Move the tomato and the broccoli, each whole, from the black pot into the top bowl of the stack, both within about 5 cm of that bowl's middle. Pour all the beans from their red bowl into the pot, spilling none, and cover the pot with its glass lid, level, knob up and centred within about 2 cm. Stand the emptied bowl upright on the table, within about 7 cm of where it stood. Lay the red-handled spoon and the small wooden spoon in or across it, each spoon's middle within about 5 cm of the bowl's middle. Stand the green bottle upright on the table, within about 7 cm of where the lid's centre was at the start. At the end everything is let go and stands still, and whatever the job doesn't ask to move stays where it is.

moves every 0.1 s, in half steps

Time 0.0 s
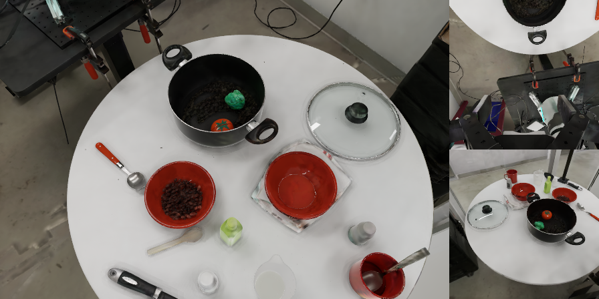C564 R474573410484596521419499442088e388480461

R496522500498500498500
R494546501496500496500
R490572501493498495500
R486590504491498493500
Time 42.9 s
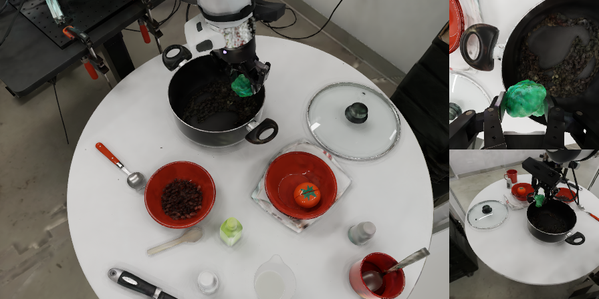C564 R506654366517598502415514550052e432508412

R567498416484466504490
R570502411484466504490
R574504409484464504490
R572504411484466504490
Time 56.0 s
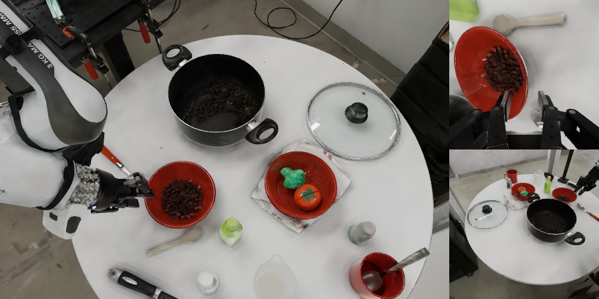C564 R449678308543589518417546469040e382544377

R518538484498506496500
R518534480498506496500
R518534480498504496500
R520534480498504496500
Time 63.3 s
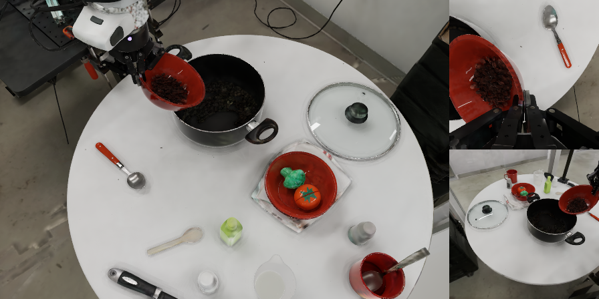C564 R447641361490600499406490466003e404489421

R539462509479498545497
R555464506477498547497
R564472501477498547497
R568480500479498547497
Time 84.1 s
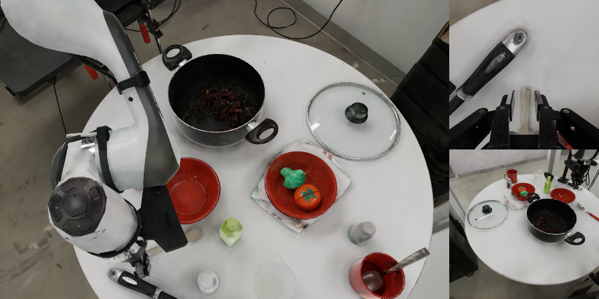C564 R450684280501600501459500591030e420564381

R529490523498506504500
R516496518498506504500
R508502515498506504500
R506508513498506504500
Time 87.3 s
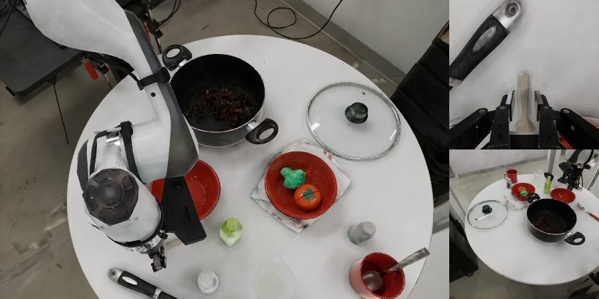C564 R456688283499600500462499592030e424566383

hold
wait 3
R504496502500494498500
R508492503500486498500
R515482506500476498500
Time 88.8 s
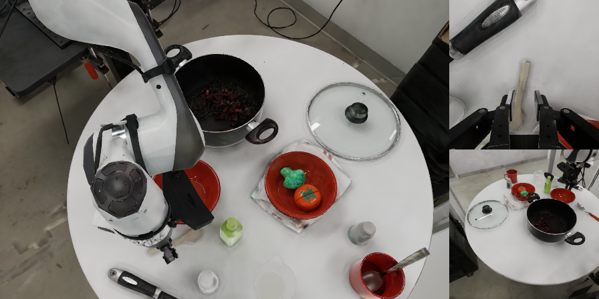C564 R459686286500600502445499584030e425562383

R499514492498494500500
R501514490
R499514490
R499514490
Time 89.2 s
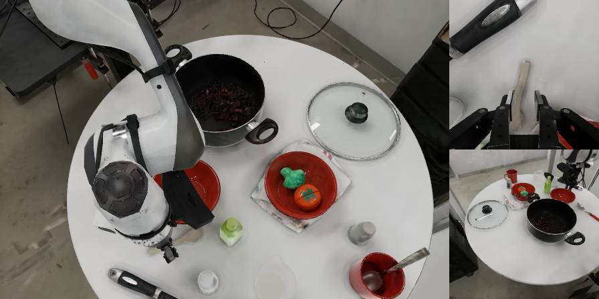C564 R459687286499600502444498583030e425563383

R501512490
R501508488
R501504488
R501502490
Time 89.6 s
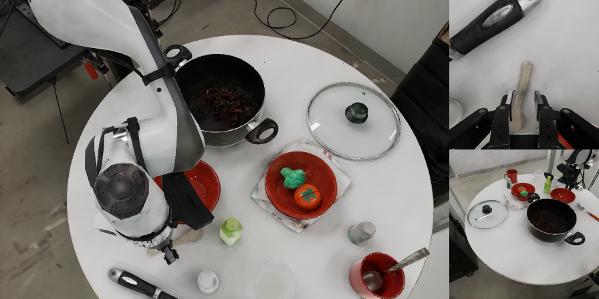C564 R459688285500600501443499582030e424565383

R502500496
hold
hold
R502498504
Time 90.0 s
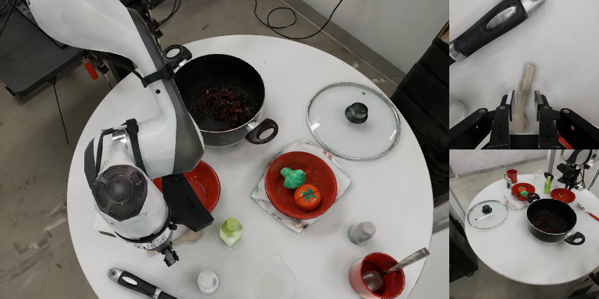C564 R460688285500600500443500582030e424565383

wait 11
R496498502
R496498502
hold
R496502500
R496506500
R496512500
R498518498
R498518498
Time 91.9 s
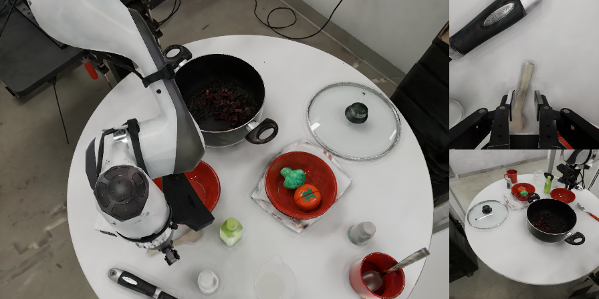C564 R459689285500600501443499582030e424566383

R498520496
R499518494
R501518492
R503520490
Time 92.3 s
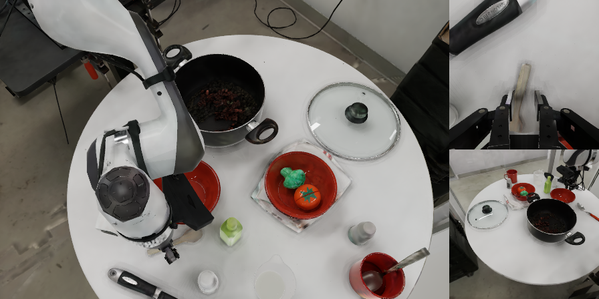C564 R459691286500600502443498582030e424567383

R503520488
R503522488
R503522488
R501522488
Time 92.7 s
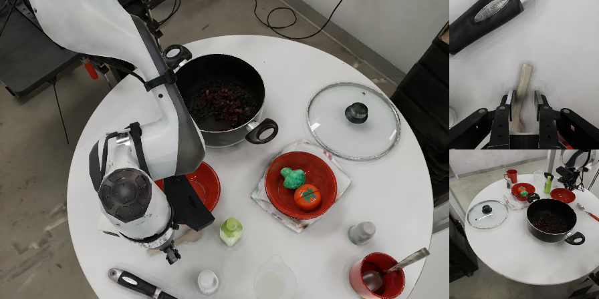C564 R459692286500600502442498582030e424569383

R501524488
R499528490
R497528492
R497528492
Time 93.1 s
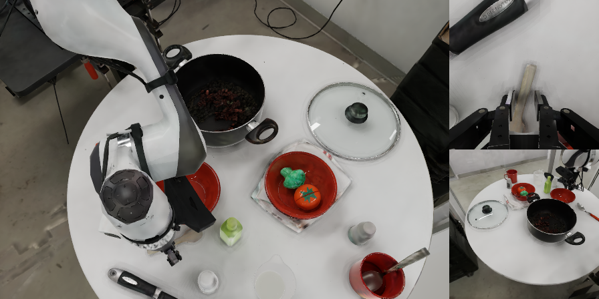C564 R460692285500600501442499582030e424570383

R495528495
R500500500500500500500
hold
hold
hold
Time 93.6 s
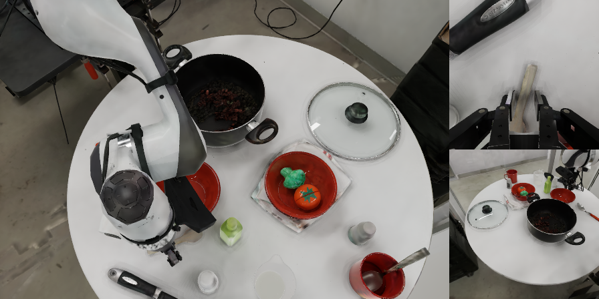C564 R460692285499600501442499581030e424570383

R500500500500500500470
R500500500500500500470
R500500500500500500473
R500502502500500500483
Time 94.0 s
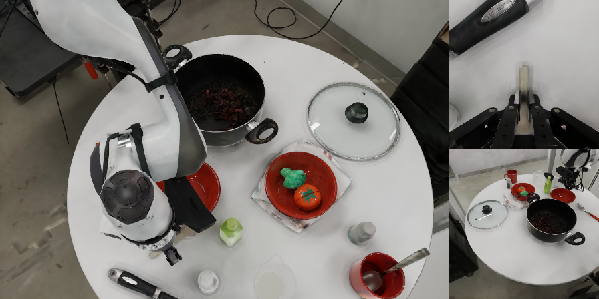C564 R460692285499600501442499581012e424570383

R500502502500500500489
R500502502500500500489
R500502502500500500489
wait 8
R487488491
R476476481
R454450465
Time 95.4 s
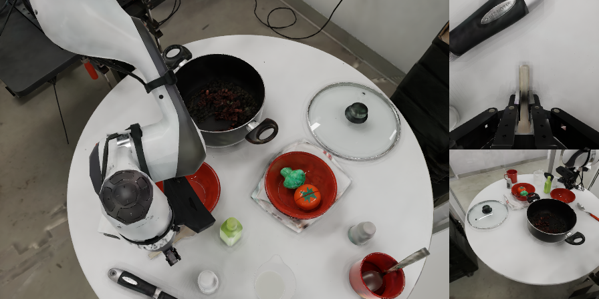C564 R459691285499600501442499581012e423569383

R436424449
R433392447502494500490
R440368453502490500490
R471358489502482500490
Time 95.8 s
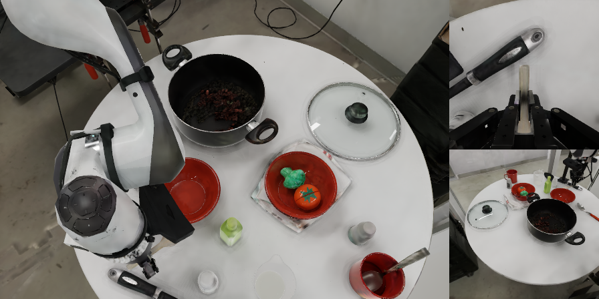C564 R450679277499600500441500581012e420563381

R499358524502476500490
R524394564504474500490
R537428590504476500490
R542458598502478500490
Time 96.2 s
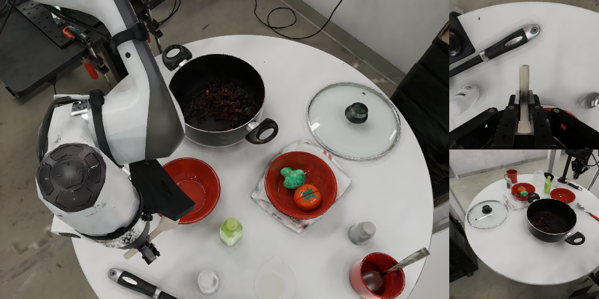C564 R454665283499600502432498574012e422546384

R538484598500480500490
R535498593498480500490
R532504587498482498490
R529514577496482498490
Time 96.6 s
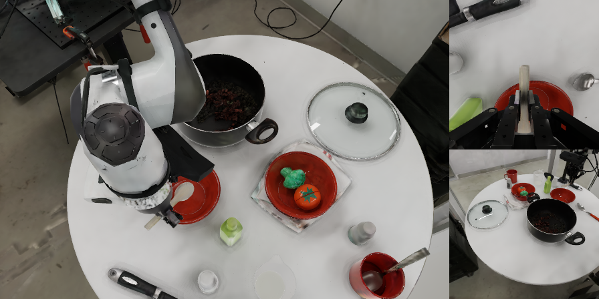C564 R461667298498600503426497567012e427537388

R528522569496482498490
R527526559496484498490
R518516536496488498490
R510520515496492496490
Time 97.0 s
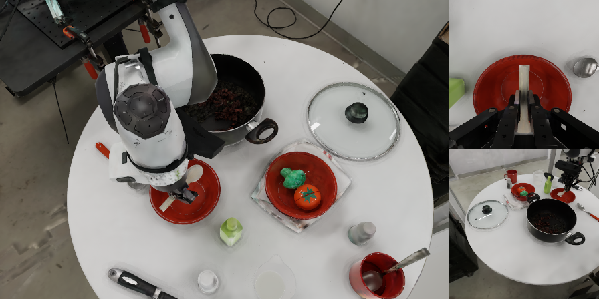C564 R466673309498600503422496562012e430534391

R506522499496494496490
R503524490494496497490
R504528485494496497490
R506528481494496497490
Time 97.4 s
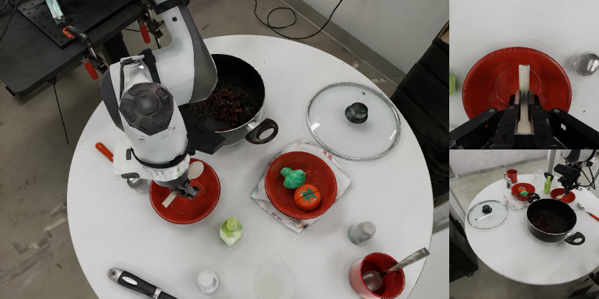C564 R466677313498600504421496561012e430535391

R507522477494496497490
R507520473494498497490
R507518471494498497490
R506518469494498497490
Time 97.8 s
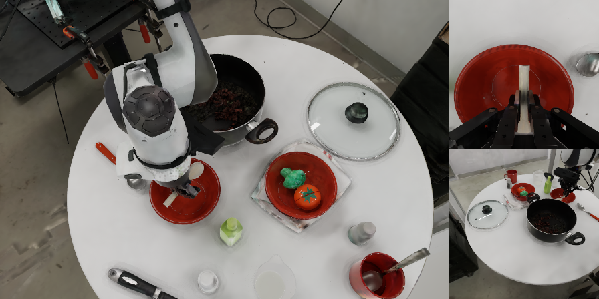C564 R466680314498600503420496560012e431537391

R506520469494498497490
R508520467494498497490
R508516465496498496490
R510510465496498496490
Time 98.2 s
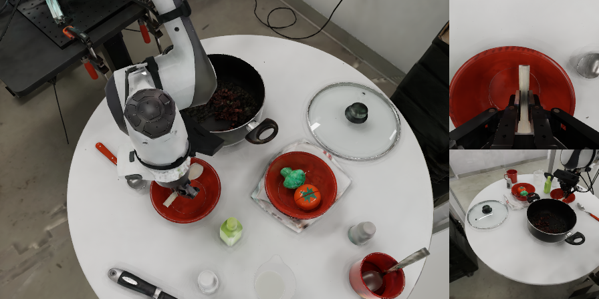C564 R465682314498600504420496560012e431538390

R512506462494498497490
R510504463494498497490
R510502465494498497490
R510502465494498497490
